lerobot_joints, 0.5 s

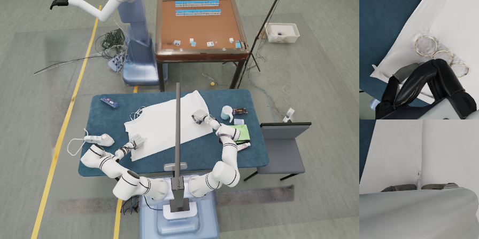R joints 66 -92 -19 -46 -73 40 26, 514 -169 29, -19 37 -91, 85 53 4, 8, tips -13 99 110, -31 110 139, -28 70 86, -43 79 73, -62 80 69. L joints -43 -77 9 -81 82 47 31, 352 286 4, -22 -4 -98, 74 -65 -14, 0, tips 13 99 104, 41 101 135, 33 78 77, 44 84 63, 57 82 49. Camera -166 0 1375, 47 -3 -88, -7 -100 -1
{"right_j1.pos": 65.7, "right_j2.pos": -92.0, "right_j3.pos": -19.1, "right_j4.pos": -45.7, "right_j5.pos": -73.3, "right_j6.pos": 40.0, "right_j7.pos": 25.8, "right_grip.pos": 8, "right_thumb_x.pos": -13.4, "right_thumb_y.pos": 99.3, "right_thumb_z.pos": 110.4, "right_index_x.pos": -30.5, "right_index_y.pos": 110.0, "right_index_z.pos": 138.8, "right_middle_x.pos": -27.6, "right_middle_y.pos": 70.0, "right_middle_z.pos": 85.8, "right_ring_x.pos": -43.3, "right_ring_y.pos": 79.1, "right_ring_z.pos": 73.4, "right_little_x.pos": -62.0, "right_little_y.pos": 79.8, "right_little_z.pos": 68.8, "left_j1.pos": -42.6, "left_j2.pos": -77.0, "left_j3.pos": 8.6, "left_j4.pos": -81.3, "left_j5.pos": 82.4, "left_j6.pos": 46.7, "left_j7.pos": 30.8, "left_grip.pos": 0, "left_thumb_x.pos": 13.2, "left_thumb_y.pos": 98.7, "left_thumb_z.pos": 104.5, "left_index_x.pos": 41.0, "left_index_y.pos": 101.2, "left_index_z.pos": 134.6, "left_middle_x.pos": 32.9, "left_middle_y.pos": 78.5, "left_middle_z.pos": 77.1, "left_ring_x.pos": 43.9, "left_ring_y.pos": 84.5, "left_ring_z.pos": 63.2, "left_little_x.pos": 56.7, "left_little_y.pos": 81.9, "left_little_z.pos": 49.1}

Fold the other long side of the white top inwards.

{"right_j1.pos": 61.8, "right_j2.pos": -85.6, "right_j3.pos": -14.2, "right_j4.pos": -73.3, "right_j5.pos": -52.7, "right_j6.pos": 48.6, "right_j7.pos": -6.4, "right_grip.pos": 0, "right_thumb_x.pos": -13.5, "right_thumb_y.pos": 99.1, "right_thumb_z.pos": 110.9, "right_index_x.pos": -30.5, "right_index_y.pos": 110.1, "right_index_z.pos": 138.9, "right_middle_x.pos": -27.6, "right_middle_y.pos": 70.0, "right_middle_z.pos": 85.8, "right_ring_x.pos": -43.3, "right_ring_y.pos": 79.1, "right_ring_z.pos": 73.4, "right_little_x.pos": -62.0, "right_little_y.pos": 79.8, "right_little_z.pos": 68.8, "left_j1.pos": -40.7, "left_j2.pos": -76.4, "left_j3.pos": 13.0, "left_j4.pos": -78.9, "left_j5.pos": 92.2, "left_j6.pos": 52.0, "left_j7.pos": 26.4, "left_grip.pos": 0, "left_thumb_x.pos": 13.3, "left_thumb_y.pos": 98.7, "left_thumb_z.pos": 104.8, "left_index_x.pos": 40.9, "left_index_y.pos": 100.7, "left_index_z.pos": 134.3, "left_middle_x.pos": 32.9, "left_middle_y.pos": 78.5, "left_middle_z.pos": 77.1, "left_ring_x.pos": 43.9, "left_ring_y.pos": 84.5, "left_ring_z.pos": 63.2, "left_little_x.pos": 56.7, "left_little_y.pos": 81.9, "left_little_z.pos": 49.0}
